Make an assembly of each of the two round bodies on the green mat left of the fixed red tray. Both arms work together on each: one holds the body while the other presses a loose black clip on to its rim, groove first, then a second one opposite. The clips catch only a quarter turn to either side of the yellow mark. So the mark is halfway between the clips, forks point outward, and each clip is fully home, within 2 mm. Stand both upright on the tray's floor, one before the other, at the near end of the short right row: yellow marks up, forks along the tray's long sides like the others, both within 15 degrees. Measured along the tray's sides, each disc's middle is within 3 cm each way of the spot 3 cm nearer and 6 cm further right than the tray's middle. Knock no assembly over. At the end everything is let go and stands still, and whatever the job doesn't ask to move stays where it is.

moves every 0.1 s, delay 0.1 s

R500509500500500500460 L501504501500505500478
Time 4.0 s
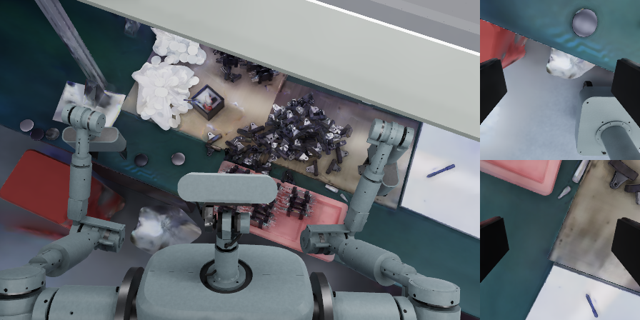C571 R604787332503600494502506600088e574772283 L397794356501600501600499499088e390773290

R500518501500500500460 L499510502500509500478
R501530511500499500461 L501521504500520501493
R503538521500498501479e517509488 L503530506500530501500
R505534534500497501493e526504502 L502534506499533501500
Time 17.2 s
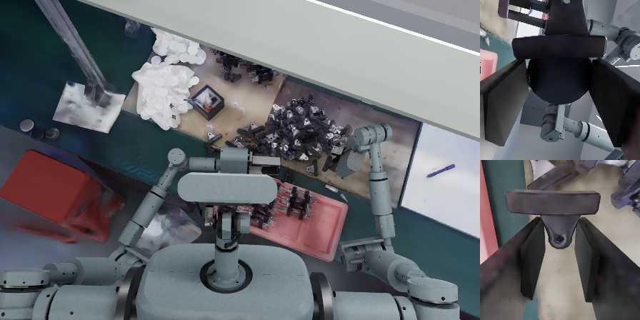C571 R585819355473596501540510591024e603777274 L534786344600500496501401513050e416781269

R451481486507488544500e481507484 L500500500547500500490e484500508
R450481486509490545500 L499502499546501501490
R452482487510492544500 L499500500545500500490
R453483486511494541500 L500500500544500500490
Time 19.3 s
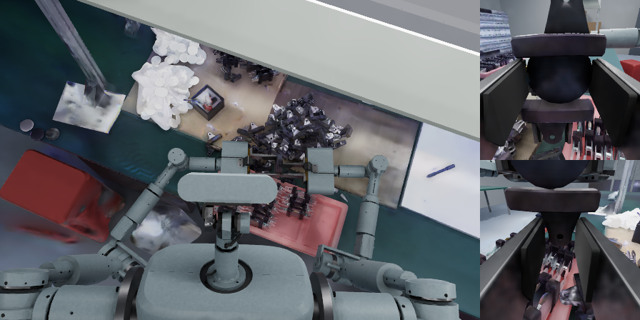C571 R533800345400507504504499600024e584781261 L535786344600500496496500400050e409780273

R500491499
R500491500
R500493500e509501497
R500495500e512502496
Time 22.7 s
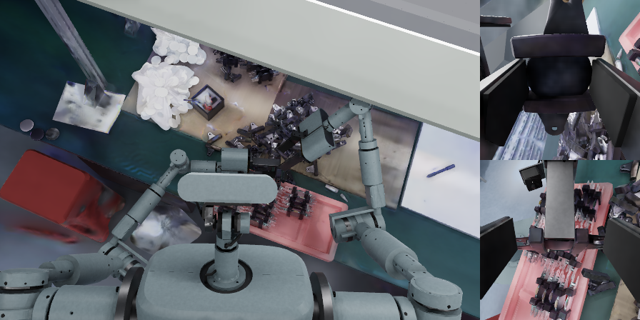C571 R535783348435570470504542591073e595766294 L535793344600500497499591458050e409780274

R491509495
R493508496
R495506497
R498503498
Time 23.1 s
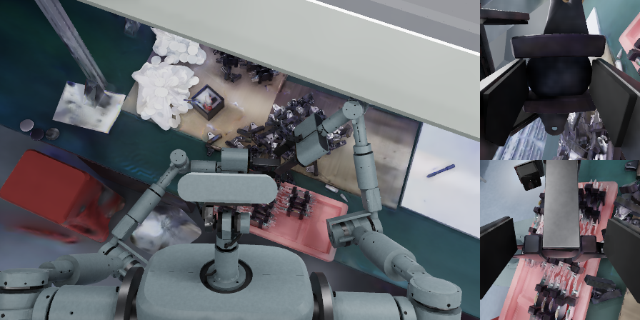C571 R532786347435570470504542591073e594768292 L535793344600500497499591458050e409780274

hold
hold
hold
R499500500500499499482
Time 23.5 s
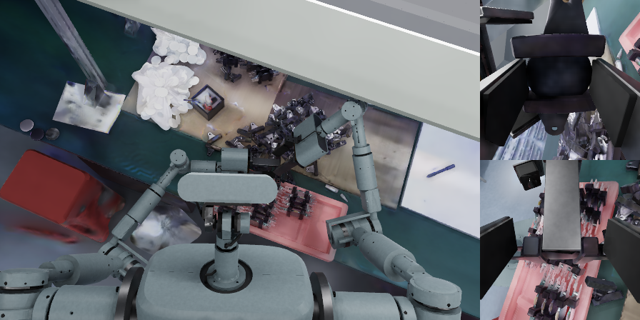C571 R531787346435569470504542591073e594768291 L535793344600500497499591458050e409780274

R500500500500499499482
R500500500500500500494
hold
hold
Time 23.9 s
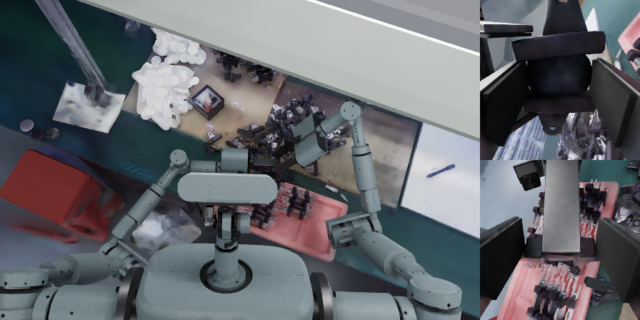C571 R531787346435570470503542591059e594768292 L535793344600500496498591457050e409780274

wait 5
L500500500500500500517
L500500500500500500517
L500500500500500500511
hold
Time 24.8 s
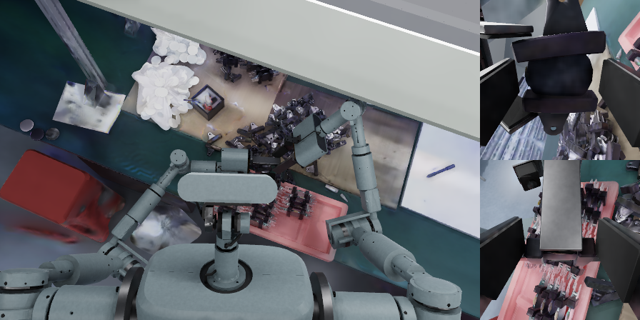C571 R531787346435570470503542591059e594768292 L535793344600500496499591458067e409780274

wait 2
L496500500
L492500500
R504500500 L478502502496500503500
R508500499 L465503503492500506500
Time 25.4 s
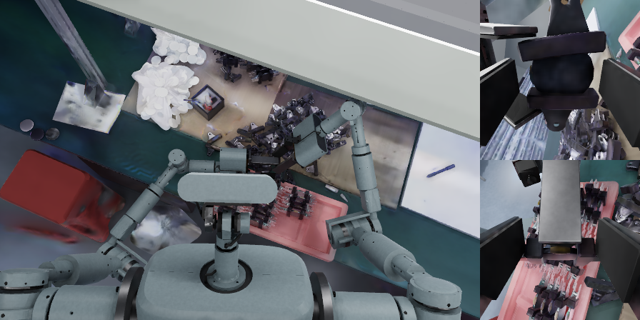C571 R531787346435570470503542591059e594768292 L532793344600500496498590457067e406780274

R513503492503493500500 L454507507482497516500
R518506485506487501500 L447511511472495526500
R518509475509480502500 L442512512469491530500
R516512466511473502500 L439513516466486532500
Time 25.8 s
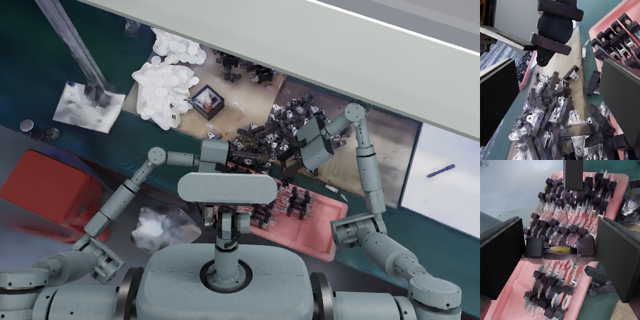C571 R537788341439572466489535593059e598769291 L513797348596527498479568430067e388778279

R516513461511469504500 L437512517466481534500
R516514459511466505500 L436511518468477535500
R516515458510466506500 L435511520472473535500e506487527
R516515458508466507500 L440509520477472533500e521491524
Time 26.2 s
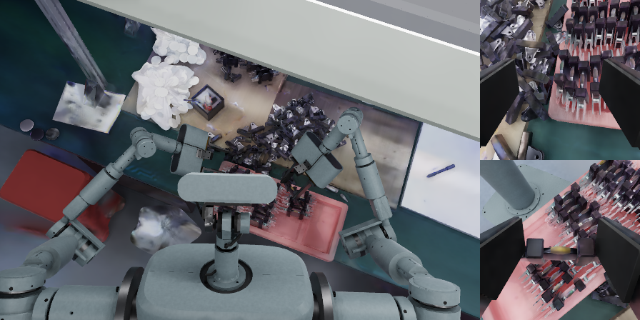C571 R543794324455576453443517581059e605770287 L486804354570571498483514403067e377770291

R516516461506468507500e506506488 L449506517482470528500
R514516463504469508500e504507488 L449506516486469528500
R508515474502479506500 L448507516489468529500e529493517
R506515484501487503500 L448507516492467529500e536496514
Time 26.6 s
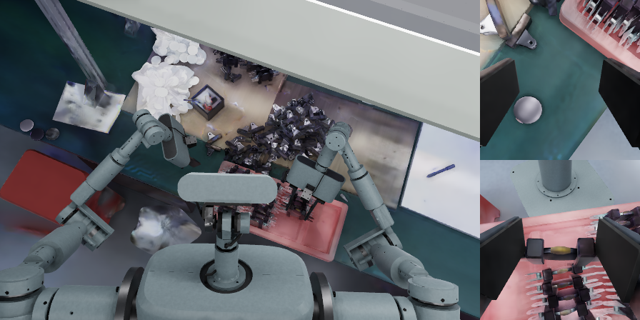C571 R549801308472577442412502547059e608773282 L461808362529596500530491405067e385766301

R503512492501494501500 L465505510496475521500
R501508498 L476503507499484514500
R501504500 L487502504499493507500e512501500
Le510503497
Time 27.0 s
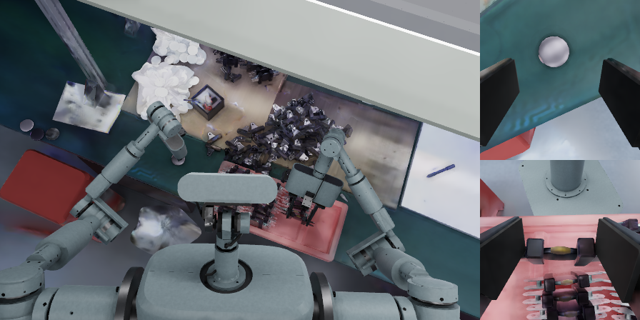C571 R549805304475577441408500539059e610773280 L446810367500600500561500421067e394764304

hold
hold
hold
hold
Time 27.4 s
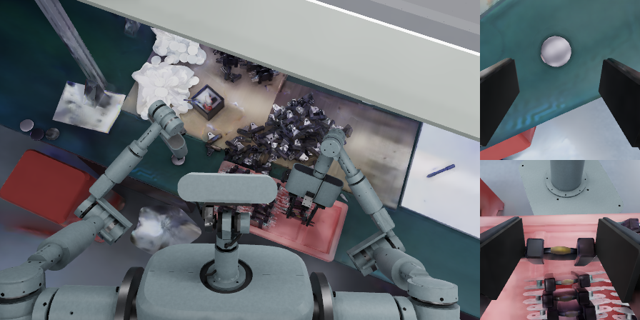C571 R550805304475577441408500539059e610773280 L446810367500600500561500421067e396764304

hold
R500511499500499500500
R500522499500498499500
R500527498499498499500
R500530498499498499500
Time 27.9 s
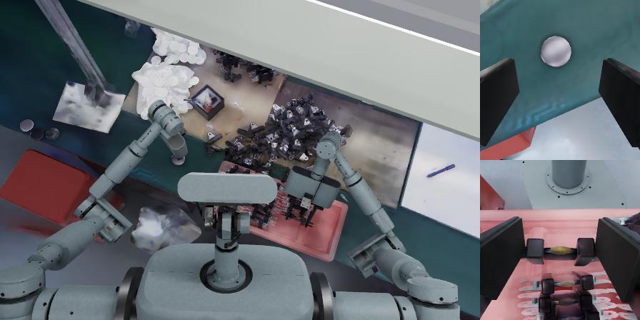C571 R549811304477577441407500537058e610774279 L446810367500600500561500421067e396764304

R499522499
R497513500
R493508502
R491505503
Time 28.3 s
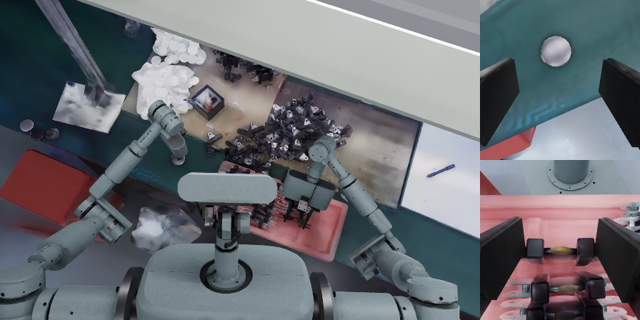C571 R549820304478577440407502536058e610774279 L446810367500600500561500421067e396764304

R495506502
R499509500
R500505499e496502497
Re496502497
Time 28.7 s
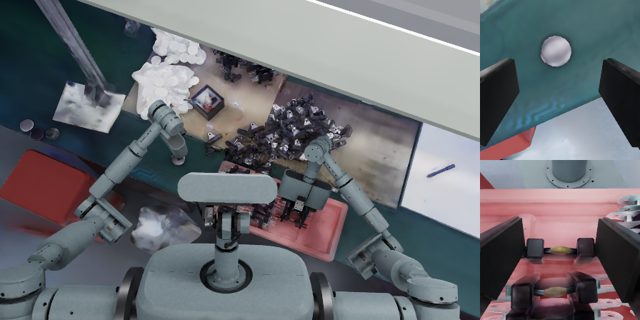C571 R547822305478577440406501535058e609774279 L446810367500600500561500421067e396764304

hold
hold
hold
R500500500500500500509 L500502499500498500500
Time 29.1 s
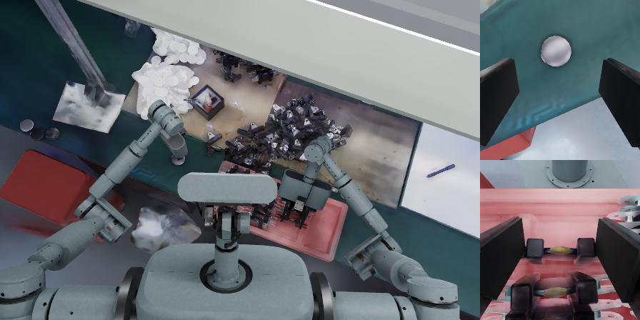C571 R547823305478577440406501535058e608775278 L446810367500600500561500421067e396764304

R500500500500500500509 L499503498500497500500
R500498500 L498506496500494500500
R500496500 L497509495500490500500e514512484
R500484501 L496512493500487500500e517515480
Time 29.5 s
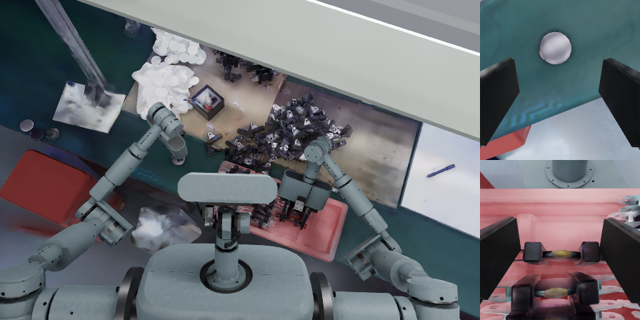C571 R547823305479577440406502535067e608775279 L445812366499600500567501426067e397766302

R500473501 L497514491500485499500
R501473513504505495500 L495516492500485500500
R503475524508511490500 L495517493499485500500
R506487541513519484500 L497517495499487500500
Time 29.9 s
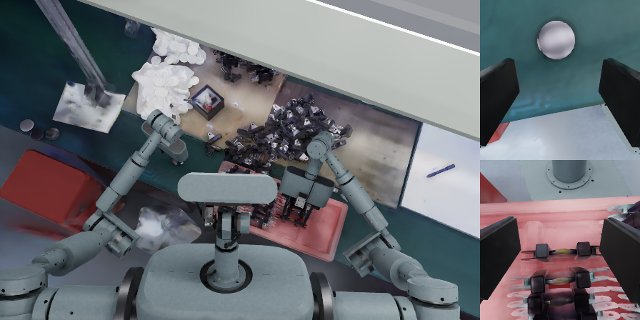C571 R548813308480580443409507541067e607774281 L443818363499600500582500443067e401771294

R508499555518525480500 L498517497500489500500
R509502560520529480500e489497508 L500516499500493500500
R510503562521531482500e486499505 L500515501500496500500
R509505558521530487500 L501512503
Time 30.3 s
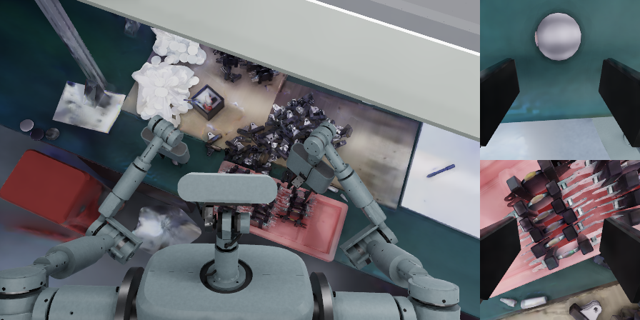C571 R553812332490596473437515577067e604772286 L443825363500600500589500455067e403773290

R510506554520529489500 L502510504
R512513536513518493500 L502508504
R511521519506508497500 L501507503
R510519508502503499500 L501505502
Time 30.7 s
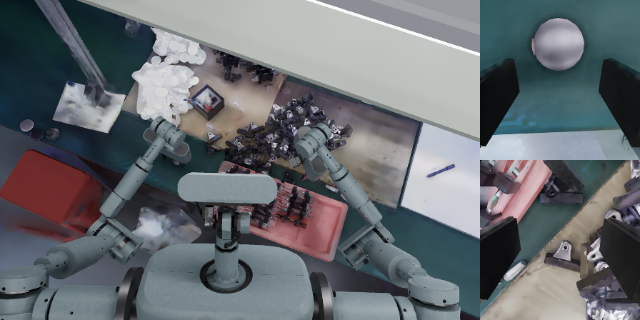C571 R557816352498600499469500595067e602772286 L443829364500600500590500456067e403773290

R508513502 L500503501
R504507501
Re496502498
Re496502498
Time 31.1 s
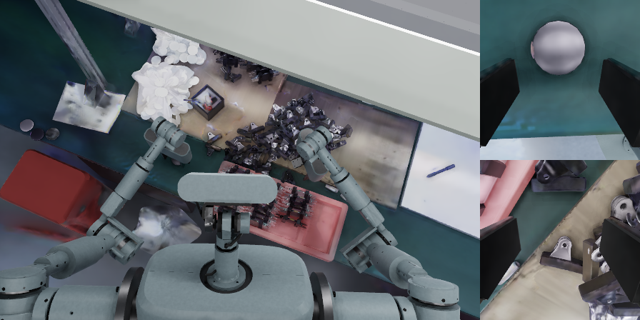C571 R560821353499600500470499595067e604773284 L444830365500600500590500456067e403773290

hold
hold
hold
R502502501500500500467 L501503502
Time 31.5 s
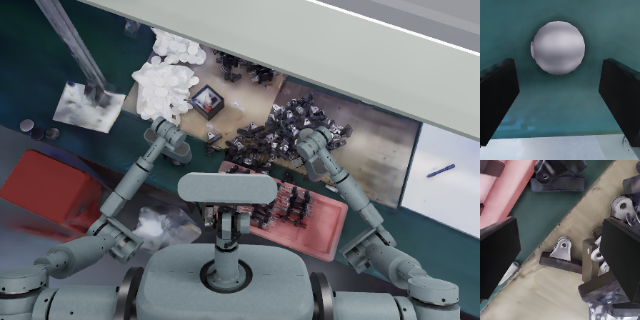C571 R560821353499600500470499595067e604773283 L444830365500600500590500456067e403773290

R504506501500500500467 L502507505
R506510501500500500483 L502511506
R506512501 L503513507
R507513501 L502511505
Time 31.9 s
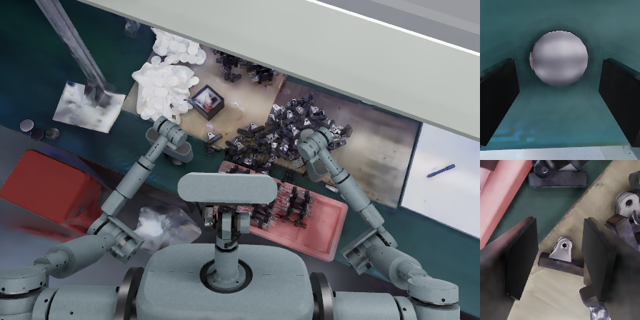C571 R561824353499600500470499595036e605773282 L444834367500600500590500456067e404773291

R508513501 L502509504
R508512501 L502507503
R507512501 L501505503
R506511501 L500503502
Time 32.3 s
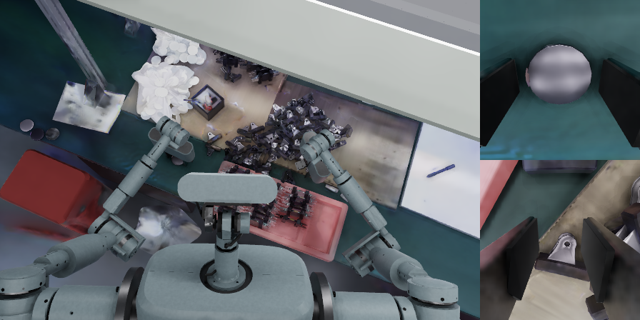C571 R564829354499600500470499595035e607774281 L445838368500600500590500456067e404772292

R505510501
R504507501
R503505501
R501503500
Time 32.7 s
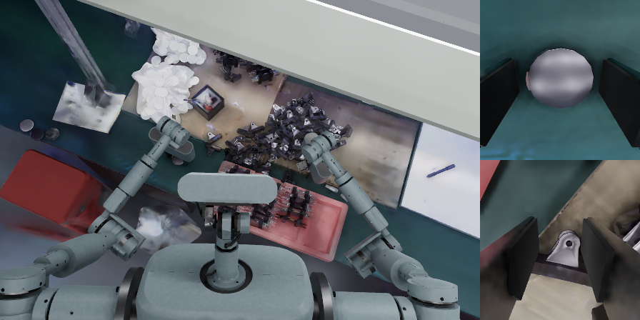C571 R566833354499600500470499595035e608774280 L445838369500600500590500456067e405772293

hold
hold
hold
R500500500500500500483 L500500500500500500460
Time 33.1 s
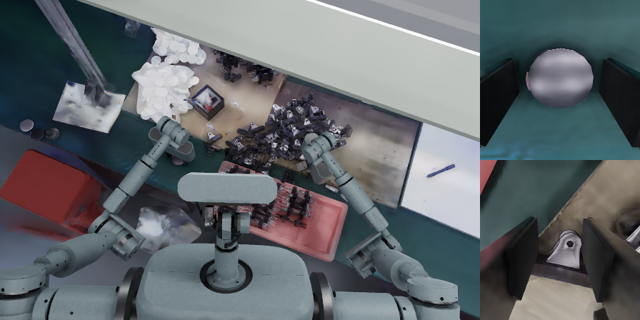C571 R566834354499600500470500595035e608774280 L445838369500600500590500456067e405772293

R500500500500500500483 L500500500500500500460
R500500500500500500495 L500500500500500500460
L500500500500500500460
L500500500500500500460
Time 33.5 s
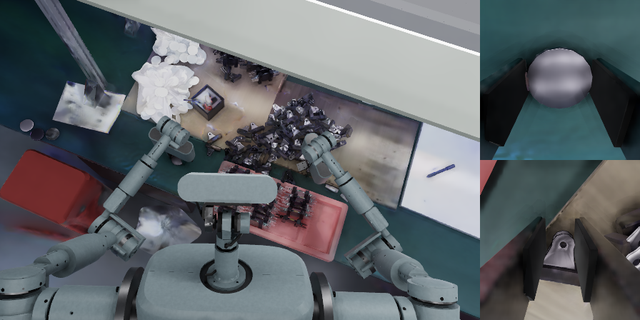C571 R566834354499600500470500595022e608774280 L445838369500600500590500456050e405772293

hold
R500500500500500500506
hold
R501500499 L500495500
R501499498 L500490500
R500491495 L504476500500501498490
R500484493 L508464499500503496490
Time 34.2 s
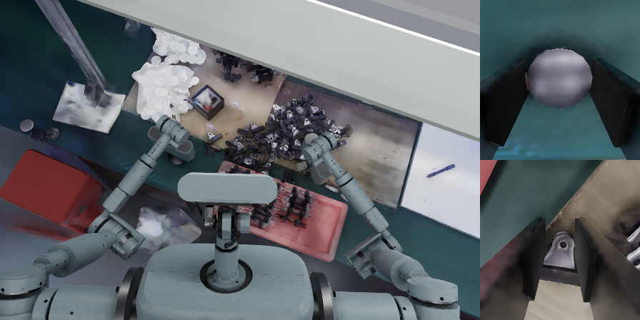C571 R566833354499600500470500595022e608774279 L445835369500600500590500456050e405772293

R498472493500500504500 L527464496502509487490
R496462494500500508500 L542469491503514479490
R490458495501501520500 L550473488504517475490
R484456493501501532500 L555476486506519473490
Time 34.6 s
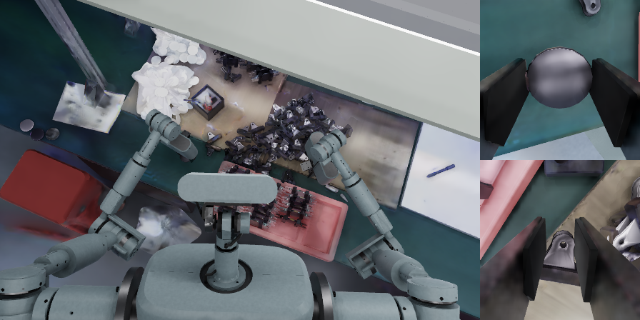C571 R565820351488599500470496595022e609775277 L459820366523597500579481441050e405773291

R483453491500501539500e495511473 L554477486508518474490
R482451490499502543500e486512472 L553477486509517474490
R481452490499502542500 L554477485511516473490e496509481
R482453490499502541500 L555476485512514473490e496509481
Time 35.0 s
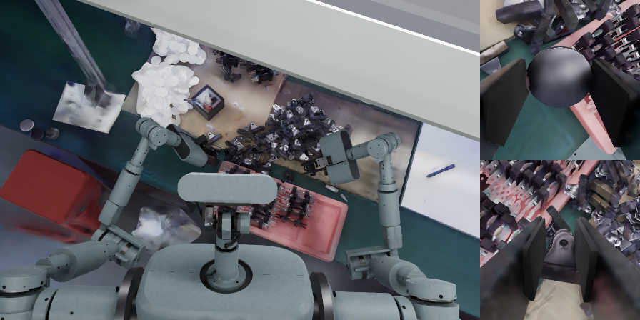C571 R556799346434575502478479595023e607778268 L483809359561579499546463419050e405776284

R482452491499502542500 L553477485514513473490
R482451490499501543500 L554477485515512473490
R481456491499501539500e462505489 L555477484516510473490
R479461492498501535500e460503490 L556476484518508472490e508505484
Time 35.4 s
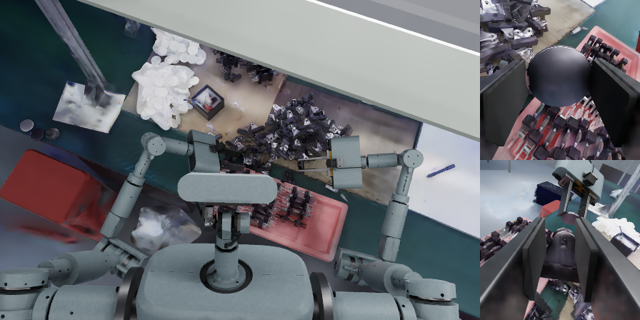C571 R548778342402521503497470595023e597781260 L508798352588547497512471405050e407780275

R472473495499500523500 L553477485517506473490e509503488
R468485498500500511500 L551479484517505474490
R475492499500500504500 L539484489513502481490
R484497499e503502492 L527488493508500487490e506498503
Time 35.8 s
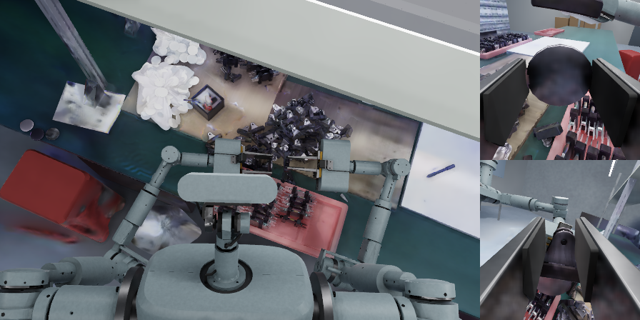C571 R537768341400491504506471595023e584782258 L530788345600508496496495400050e413781270

R492499499e509502494 L512494497504500494490e495499506
R499502497 L502501498
hold
hold
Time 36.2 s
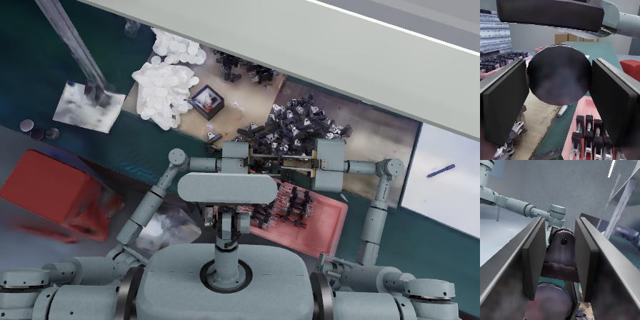C571 R533767341400491504507471595023e584783256 L535785343600500496496500400050e415781270

hold
R500503499496501499500
R500506498493501498500
R499509497495500499500
R500511499497500499500e514502493
R500511500e517502494
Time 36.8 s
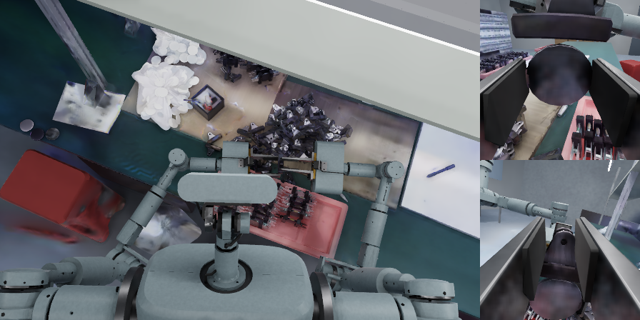C571 R533769341400493505507477597023e585783254 L535785343600500496496500400050e415781270

R501512499
R500509499
R500507500
R500504500e507501498
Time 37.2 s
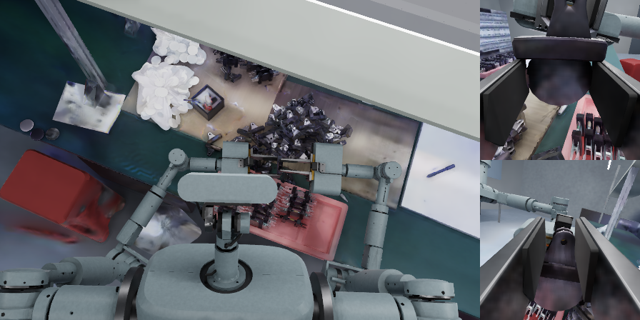C571 R533773341400493506507477597023e589783253 L535786343600501496496501400050e415781270

R501501500e507501498
hold
hold
hold
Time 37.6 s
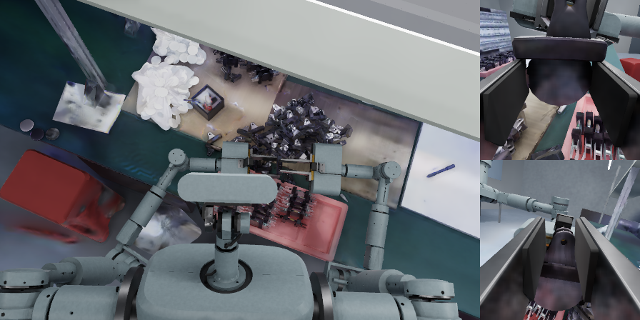C571 R533773341400493505507477597023e590784252 L535787343600501496496501400050e414781270

R500500500500500500514
R500499500500500500512
R502493500
R505487499
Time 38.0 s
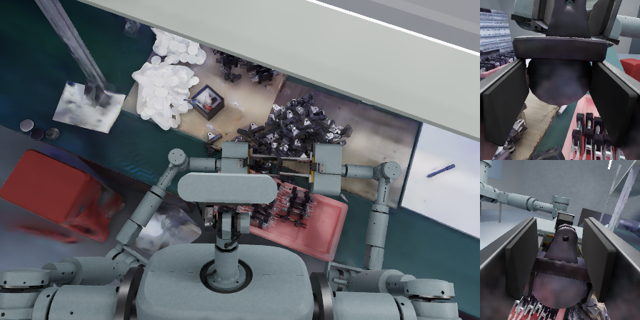C571 R533773340400493505507478597035e591784252 L535786343600500496496501400050e414781270

R517491500499500498500e517499501
R528496501498500497500e525498504
R530510506491498485500
R527521511485496473500
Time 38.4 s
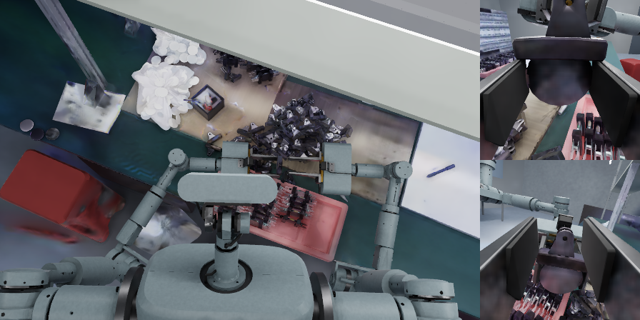C571 R541772340400500505505483598035e598783254 L535786343600500496496501400050e414781270

R524527514482497464500
R521529516479498458500
R521529517480502457500e519476554
R521529518482505456500e504475554
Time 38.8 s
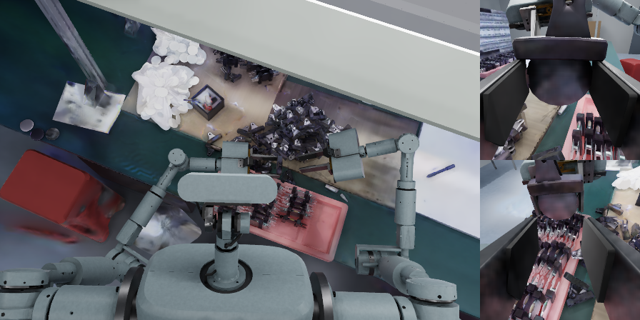C571 R552785346415552493502516599035e615775270 L535786343600500496496501400050e414781270

R518526519485508457500
R519527519488509455500
R519527517492511455500
R519527518495513454500e455485535
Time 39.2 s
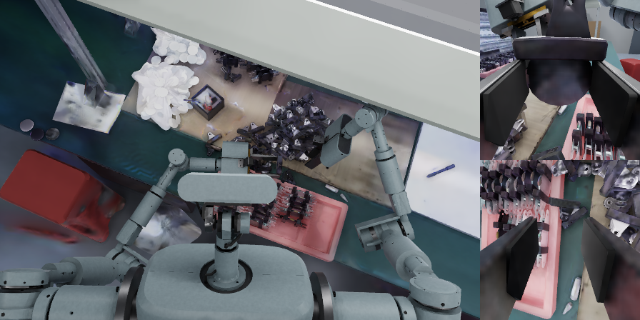C571 R562798353464592483533530590035e613765291 L535786343600500496496501400050e414781270

R517526517498512458500e445491524
R510525515500511463500
R502527512501507475500
R497529511501504486500e465500501
